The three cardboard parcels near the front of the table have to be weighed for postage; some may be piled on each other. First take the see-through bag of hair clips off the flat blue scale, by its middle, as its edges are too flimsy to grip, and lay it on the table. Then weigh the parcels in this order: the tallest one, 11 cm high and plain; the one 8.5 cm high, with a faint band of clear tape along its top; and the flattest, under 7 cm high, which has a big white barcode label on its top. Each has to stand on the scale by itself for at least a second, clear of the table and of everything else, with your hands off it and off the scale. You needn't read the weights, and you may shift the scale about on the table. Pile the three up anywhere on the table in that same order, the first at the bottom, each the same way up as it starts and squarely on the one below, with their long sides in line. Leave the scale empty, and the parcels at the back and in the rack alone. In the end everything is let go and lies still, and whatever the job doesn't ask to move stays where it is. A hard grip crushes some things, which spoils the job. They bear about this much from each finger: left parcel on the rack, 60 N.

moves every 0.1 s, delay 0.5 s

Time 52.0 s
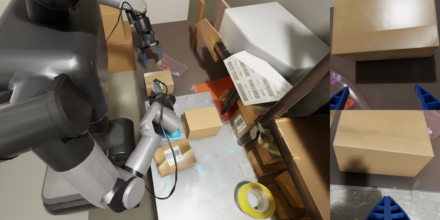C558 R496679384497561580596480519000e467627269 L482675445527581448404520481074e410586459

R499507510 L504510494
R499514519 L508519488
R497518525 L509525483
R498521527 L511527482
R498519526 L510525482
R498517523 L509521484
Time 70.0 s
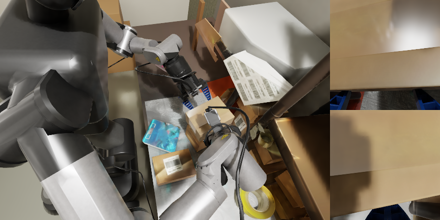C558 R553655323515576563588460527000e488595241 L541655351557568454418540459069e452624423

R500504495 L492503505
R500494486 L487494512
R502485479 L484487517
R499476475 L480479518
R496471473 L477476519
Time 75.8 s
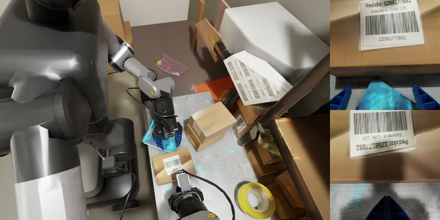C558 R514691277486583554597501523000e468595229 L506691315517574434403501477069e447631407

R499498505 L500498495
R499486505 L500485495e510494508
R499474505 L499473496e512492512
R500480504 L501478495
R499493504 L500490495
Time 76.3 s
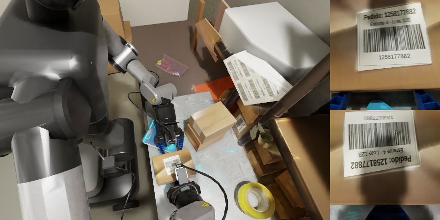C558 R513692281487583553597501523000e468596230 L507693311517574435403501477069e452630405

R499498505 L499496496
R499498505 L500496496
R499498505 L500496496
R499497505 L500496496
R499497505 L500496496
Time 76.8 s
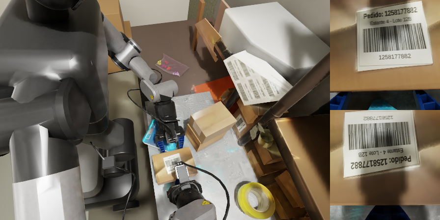C558 R513687281487584553597501523000e467592228 L507687311516575436403501477069e454628408

R499498505 L500496496
R500498505 L500496496
R500498505 L500496496
R495487518503500500500 L496485507
R491476531504500500500 L492474518
R490477538505499500500 L490475524
R488484539505499501500 L489480525497499500500
R487486540506499501500 L488484527
R491490529505498500500 L492488516
R491493530504499501500 L492491516
R489494536505500501500 L490491523
R487493543507499501500e498517508 L488492530
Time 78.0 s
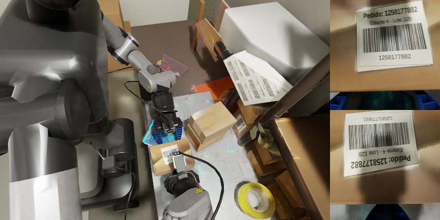C558 R509680292486582556598501522000e467591227 L504680322517575436403501476069e451627417

R491494530505499501500e498514507 L492492516
R492498530505499500500 L493498516
R490503536505499500500 L491500522
R488502538505499501500 L489503524
R491509530505500501500 L492510516
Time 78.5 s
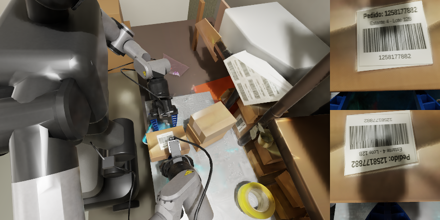C558 R505677305485579560597501523000e467593228 L500678335517575436403501476069e445624429

R493518524504500501500 L494517511
R494519517503500501500 L495518503
R497514511 L498515497
R500506500 L498505500
R501500494 L496499506
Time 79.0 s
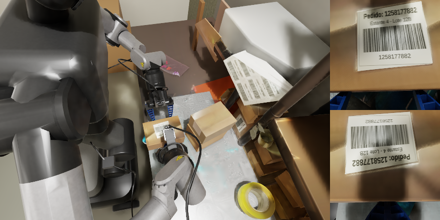C558 R501680318484576563597500524000e467601232 L496680348517575436403501476069e438619438

R504492486 L494491514
R507486477 L494485521
R507481477 L495481522
R506479478 L494479520e488485515
R504487487e495493494 L496487511e491492508
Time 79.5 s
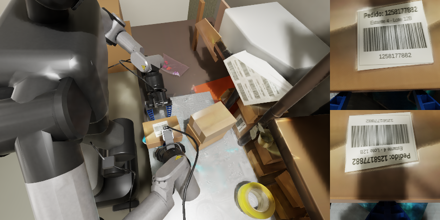C558 R500687322483573566597500525000e466605235 L494687352517574434403501476069e434618441

R502496495e496501499 L498496504
hold
hold
hold
hold
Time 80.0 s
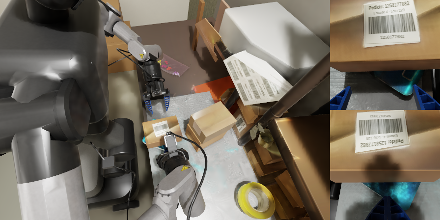C558 R503679312483574565597500524000e465600231 L492679361517574434403501476069e430612447

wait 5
R498501500501503497500 L499500500501500496500
R496501499502505493500 L498501500502500493500
R493502498502506492500 L495502500502500492500
R493501498501507491500 L495502500502500491500
R492501498501508490500 L494502499502500491500
R491501498501507490500 L494502499502500491500
R490502498501507491500 L494502499503501491500
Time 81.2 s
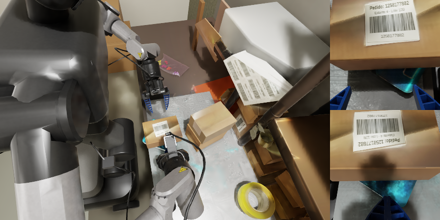C558 R503679312488573567598496521000e461599230 L491679361520573435403505476069e428611447

R491501500501507491500 L494502499503501491500
R494507506501507492500 L499507493502500491500
R497512512501507493500 L502514489501500492500
R500517519501504497500 L506519484500500497500
R503518522 L509521483
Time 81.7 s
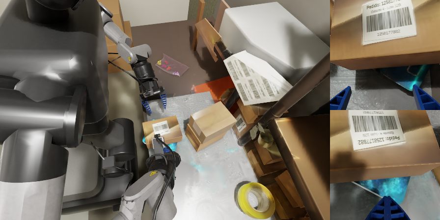C558 R500680312511572569597477509000e447597226 L490679362533572438406523477069e419612446

R505511514 L508512488
R501506511 L505507491
R499506512 L505506489
R498502512 L504502489
R499498508 L502499492
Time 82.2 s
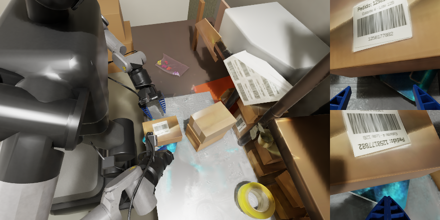C558 R500686317525570567594466499000e436603231 L492686356541569440409535478069e414618440

R499497506 L501498494
R499497506 L502497493
R499485506 L501485494
R498473506 L501472494
R499479506 L501478494
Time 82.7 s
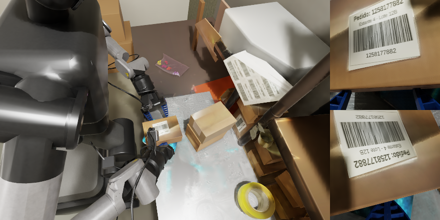C558 R500688322525570567594466499000e436608235 L494688352541569440409535478069e417622435

R499491506 L501490494
R497496506 L500496494
R498496506 L500496494
R498496506 L500496494
R498496506 L500496494
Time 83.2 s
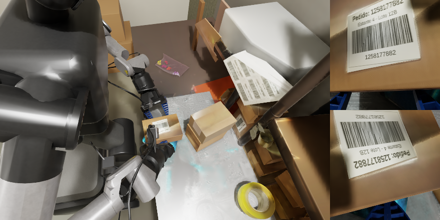C558 R500682322526570566594466499000e434607234 L494682352541570441409535478069e417622436

R498496506 L500496494
R498496506 L500496494
R499480504 L500480493
R499464501 L500464492
R503452495 L504451485
R506448489 L506448479
R511449481501498498500 L510447471498500498500
R512452477 L512450466
R516456473499498498500 L515452462498500498500
R518458472 L517454461
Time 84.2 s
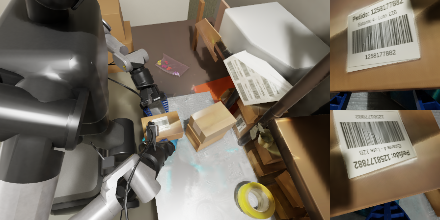C558 R500674321525570566594467499000e435602231 L494674351540570441409534478069e418622435

R524460475499498499500 L521455463498500498500
R528462477499498500500 L525455465497499498500e564492473
R535465491499497499500 L532459479497498498500e560481489
R540468505499495499500 L537463493499498497500
R535476518499495499500 L533474506499497498500
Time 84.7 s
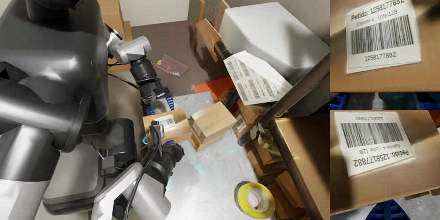C558 R506650309524570567594467501000e440583221 L500652338542571443409534476069e434628425

R529485525499496499500 L527482512498498499500e521479518
R524489528500496500500e542499509 L523488516499498499500e517477526
R524491530501496500500e539512513 L524490518499498498500
R524494532501496499500 L523493519499498499500
R523495533501496499500 L522495520499497499500e505481523
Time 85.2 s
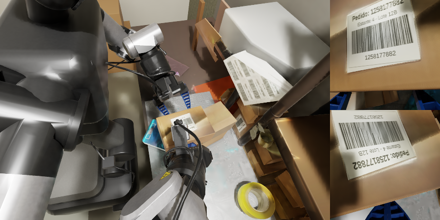C558 R525633302522572565594466506000e455572219 L516633332546570445411535470069e459623417

R524497532501495500500 L523498519499497499500e505479525
R524500531501495500500 L525502519500497499500
R525501530501496500500 L524503517499497500500
R525507523501495500500 L525507510498496500500
R527512517501495500500 L526513504499496499500e505495501
